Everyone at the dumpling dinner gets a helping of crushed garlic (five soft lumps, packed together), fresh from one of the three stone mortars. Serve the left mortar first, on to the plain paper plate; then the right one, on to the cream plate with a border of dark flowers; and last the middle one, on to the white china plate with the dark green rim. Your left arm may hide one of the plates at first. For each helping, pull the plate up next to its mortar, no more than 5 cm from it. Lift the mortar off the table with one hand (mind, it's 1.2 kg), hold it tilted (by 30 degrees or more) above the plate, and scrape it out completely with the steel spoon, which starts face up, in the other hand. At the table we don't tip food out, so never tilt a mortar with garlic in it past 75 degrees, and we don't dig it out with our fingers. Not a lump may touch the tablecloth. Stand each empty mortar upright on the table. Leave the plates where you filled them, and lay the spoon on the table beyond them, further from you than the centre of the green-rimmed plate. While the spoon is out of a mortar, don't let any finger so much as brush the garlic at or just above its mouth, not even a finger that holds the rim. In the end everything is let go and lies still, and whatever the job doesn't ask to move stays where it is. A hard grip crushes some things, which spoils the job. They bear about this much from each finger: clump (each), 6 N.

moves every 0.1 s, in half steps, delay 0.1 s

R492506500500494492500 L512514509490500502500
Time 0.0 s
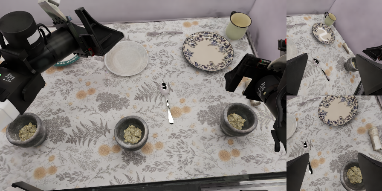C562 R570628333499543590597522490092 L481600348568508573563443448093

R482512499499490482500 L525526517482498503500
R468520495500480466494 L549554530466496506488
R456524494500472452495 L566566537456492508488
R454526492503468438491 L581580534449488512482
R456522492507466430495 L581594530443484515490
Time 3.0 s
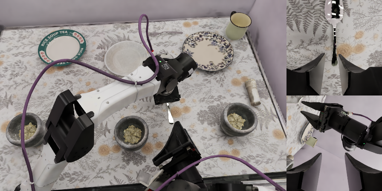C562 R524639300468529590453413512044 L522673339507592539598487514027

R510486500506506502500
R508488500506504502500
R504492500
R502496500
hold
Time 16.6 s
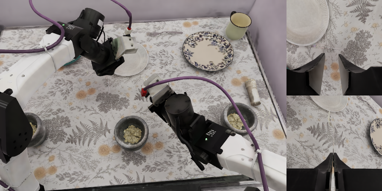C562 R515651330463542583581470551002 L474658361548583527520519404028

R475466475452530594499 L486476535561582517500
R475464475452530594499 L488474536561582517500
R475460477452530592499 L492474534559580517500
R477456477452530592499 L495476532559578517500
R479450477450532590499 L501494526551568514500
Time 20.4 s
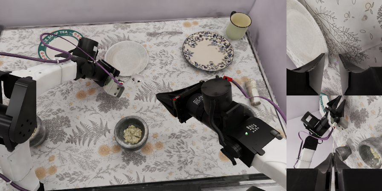C562 R512634322450549572523587457002 L471683372554579529451558434025

L500500500
L496500496
L500502494
L500498496
L502496496
L506494498
L508490502
L512490507
L516488509502498500500
L517488513
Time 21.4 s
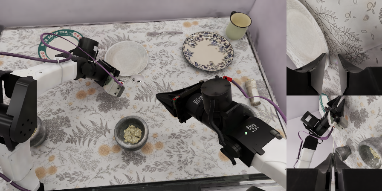C562 R512635322450549571523587457002 L471683372554579529451557434024

L519490515
L517490517
L513490517
L509490516
L509490514
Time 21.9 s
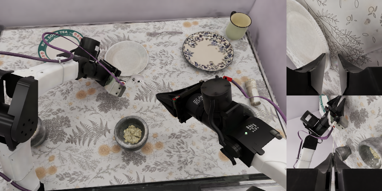C562 R512635322450549571523587457002 L472683372554579529451557434024

L509490514504498500475
L509490512504498500475
L504494510504498502486
L500498506502498502495
L498500506502498502495
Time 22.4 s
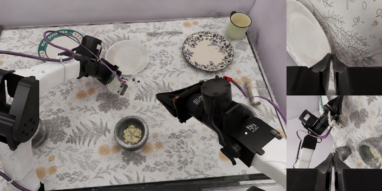C562 R512635322450549571523587457002 L473682373554579530451558435006

L498498504502500500495
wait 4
L496494496
L492490490
L483486473502498498495
L474482457502496498495
L461480432502492498495
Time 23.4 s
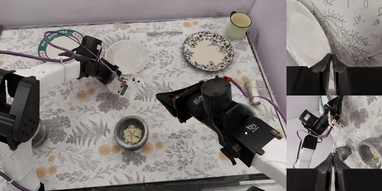C562 R512635322450549571523587457002 L473683372554578531452559435005

L452476418500486498495
L442478413502482498495
L436480413504478498495
L434482415504474498495
L434484417504474498495
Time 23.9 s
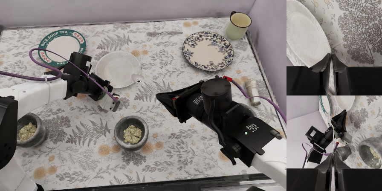C562 R512635322450549571523587457002 L463681351551579534458558430005

L436484417504472498495
L434488417506472498495
L434492413504472498495
L432494411502474498495
L432496411502474498495
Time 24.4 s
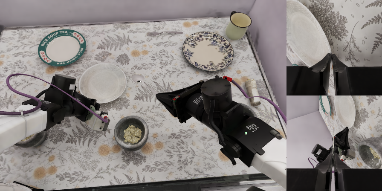C562 R512635322450549571523587457002 L453679336546578542467560427005

L432500409500474500495
L432510401496474500495
L433518397492474502495
L438524401490476502495
L444530407488480503495
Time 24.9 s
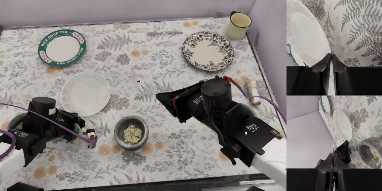C562 R512635322450549571523587457002 L443675320542574553478565427005

L455534426486486503495
L463538440484490503495
L476536457484492503495
L485534467486496503495
L491530474488498503495
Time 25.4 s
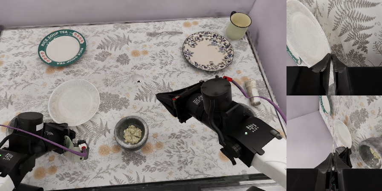C562 R512634322450549572523587457002 L438675313538574555482565426005

L491528478490498502495
L493524480490498502495
L493524480490498502495
L495520484492498502495
L494512490
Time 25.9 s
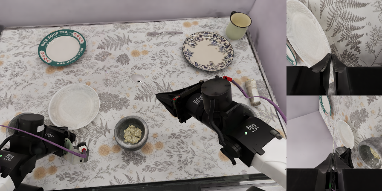C562 R512634322450549572523587457002 L437678311538577552482561423005

L496506496
hold
hold
hold
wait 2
L500500502500500500527
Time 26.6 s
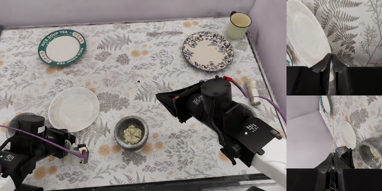C562 R512634322450549572523587457002 L437679310537577551482560422005

L500500502500500500527
L500498502502500500524
L502496502
hold
hold
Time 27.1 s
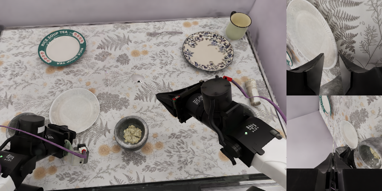C562 R512634322450549572523587457002 L436679310537577552483561422031

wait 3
L500496496
L498492492
L497482484498500498500
L493478472494498496500
L493460468486492489500
L497436470483486481500
L503404478477478467505
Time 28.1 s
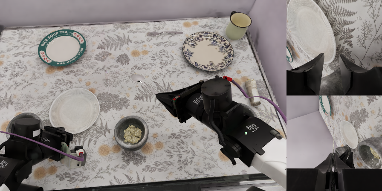C562 R512634322450549572523587457002 L435673308536576554488562422031

L509392476470470455505
L505392476460466448506
L505398476454464444500
L488418489448464446500
L476434501448466446500
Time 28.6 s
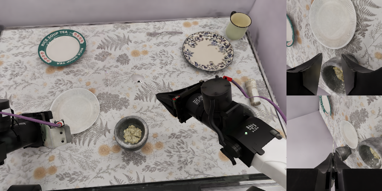C562 R512634322450549572523587457002 L431651309540574554522549416037

L449458516450468446500
L431472527456470444500
L419484528468474445500
L417486530482478445500
L433500521494486452500
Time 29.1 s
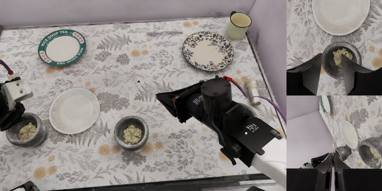C562 R512634322450549572523587457002 L410649317547576545558512419037

L447504518504490458500
L479514511507496468500
L498516508509500476500
L512502509511504482500
L516498507509504486500
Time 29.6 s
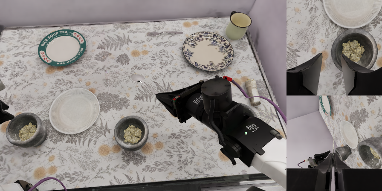C562 R512634322450549572523587457002 L401654319554570547565502424037

L514494505509504486500
L514490505509502488500
L516490503507502488500
L516490503507502488500
L514492503505502488500
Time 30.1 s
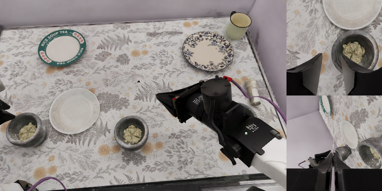C562 R512634322450549572523587457002 L401654320555567549564503423037

L510494500504502492500
L508498498500500494500
L508498496
L506500494
L504500494
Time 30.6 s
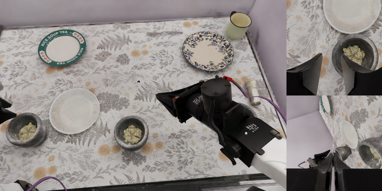C562 R512634322450549572523587457002 L402653320558565550564503423037

L502500496
hold
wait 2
L500510500
L500522500
L500540502
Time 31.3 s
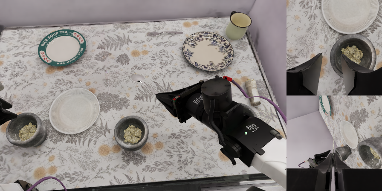C562 R512634322450549572523587457002 L403655319559565549564500423037

L496548508502500502500
L491550512
L487548513506500504500
L487540515506500504500
L487532515506500504500
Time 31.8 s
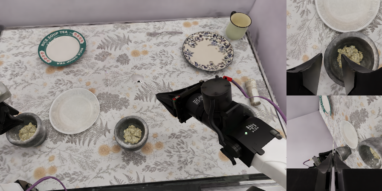C562 R512634322450549572523587457002 L404664318559564548564498423037

L487520515506500504500
L489512514506500504500
L491506512
L494504510
L494504510
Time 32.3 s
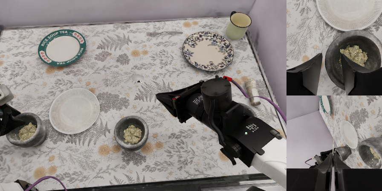C562 R512634322450549572523587457002 L404665319559565549564500423037

L494504510
L496504508
L498504506
L500502502500500500462
L500500500500500500462
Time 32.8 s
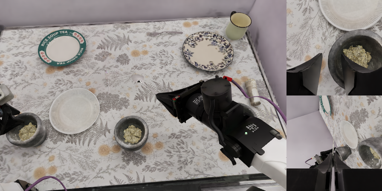C562 R512634322450549572523587457002 L403666320558565550564502423025

L500500500500500500475
L500500500500500500484
L500500500500500500484
L500500500500502500484
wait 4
L500496500506500504490
L502492498508500508490
L506486492513502513490
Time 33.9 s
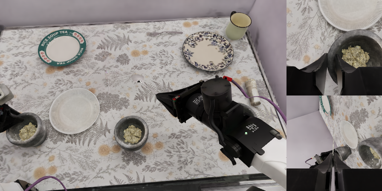C562 R512634322450549572523587457002 L403666319558564550565500424017

L511480486519502517490
L511474482525502521490
L513470483529502525490
L515464483531502527490
L513460483531502527490
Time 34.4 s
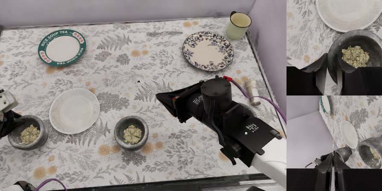C562 R512634322450549572523587457002 L407663315552564557564515424016

L509456486531500525490
L506450490529500525490
L504442494529500521490
L502434496527500521490
L502430502527500517490
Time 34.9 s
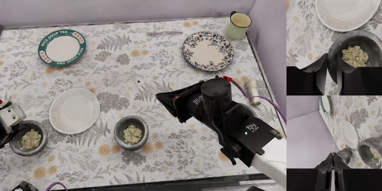C562 R512634322450549572523587457002 L409660310544564562560531426016

L504424506527500513490
L506424510528500509490
L503426514528500507490
L499432518526502507490
L497434522526502507490
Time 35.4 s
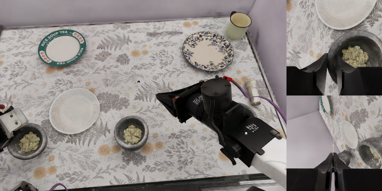C562 R512634322450549572523587457002 L411657307542565564559534427016

L495436526528502507490
L493434528528502507490
L493434528528502509490
L493434528528502509490
L495436528528502507490
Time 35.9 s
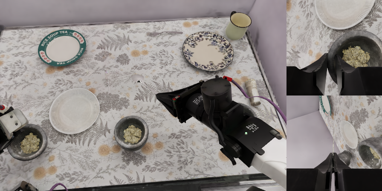C562 R512634322450549572523587457002 L411655308540564565558537428016

L495444528524502505490
L499460522518502501490
L503476518512504497490
L505488512508502496490
L504492508506502496490
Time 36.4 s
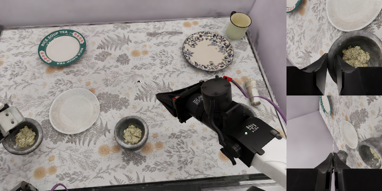C562 R512634322450549572523587457002 L410650310540560570557543430016

L500496508
L500498506
L498500504
hold
hold
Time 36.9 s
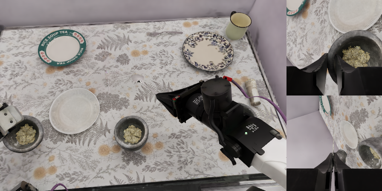C562 R512634322450549572523587457002 L410649311540558571557544431016

hold
hold
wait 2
L506496510502504504490
L511492521502506506490
L520482541506512510490
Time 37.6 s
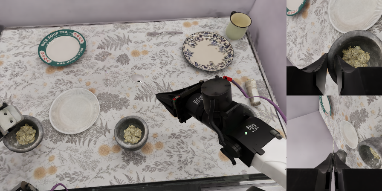C562 R512635322450549572523587457002 L411649312541558571557545431016

L528476555507514514490
L531470571511514519490
L526464585515512525490
L518460599523508529490
L511456611533506531490
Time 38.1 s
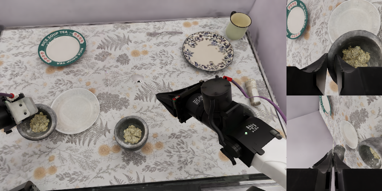C562 R512635322450549572523587457002 L425646323555555563540549423016

L505450616543504534490
L503444622552502536490
R488500497500498498499 L503438620562502537490
R478502497500494498499 L503432618572500537490
R456504492500490500499 L499432610580498536490
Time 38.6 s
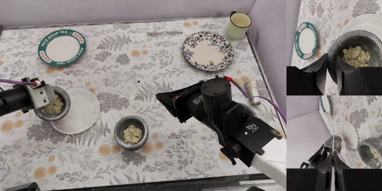C562 R512635323450549571524587456002 L433644336560549564527562427016

R440502489502486500499 L498438600585496534490
R421494484504482502499 L494442586583492534490
R417486486506482504499 L491434578585490532490
R412476490508484506499 L485420567585486532490
R410466494510484508499 L477404563585484530490
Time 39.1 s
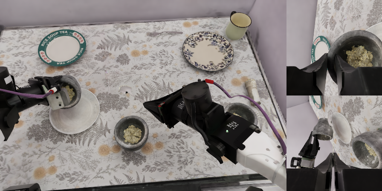C562 R500643318444554562532584456002 L439648344564538567519577439016

R408462494510486508499 L469396559577480529490
R408464494510486508499 L464394554571478527490
R410466494510486508499 L464398550563478525490
R412468494508486508499 L462408546559478525490
R418468500508490508499 L462430544555476524490
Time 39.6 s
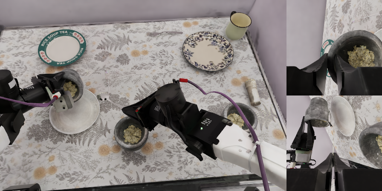C562 R484644315436554555537584461002 L440646346564532570516583447016

R420468502508490508499 L462446542553476524490
R428470507508494508499 L462446542551476522490
R435472513508498508499 L462438544549476520490
R443472515508500508499 L462426544549476520490
R447472518508502508499 L462414546553478520490
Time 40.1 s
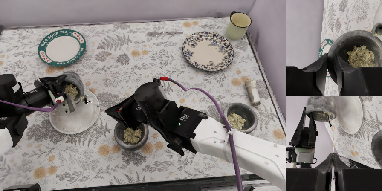C562 R474646316434554552539584463002 L440651345564533570515583447016

R455468516508502508499 L462420546553478520490
R461468516506504508499 L464432544551478518490
R471470513506504508499 L464438540547478518490
R478468509506504508499 L466440539543478516490
R480466505506502508499 L466436539541478516490
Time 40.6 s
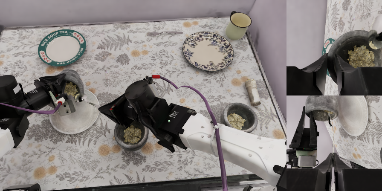C562 R470646318433553552539585464002 L439651346563531571514586451016

R482466505506502508499 L466428539543480516490
R482466503506502506499 L466424541545480516490
R482468503504502506499 L466424541545478516490
R484470503504502506499 L466426539543480514490
R490482502 L468430535540480512490
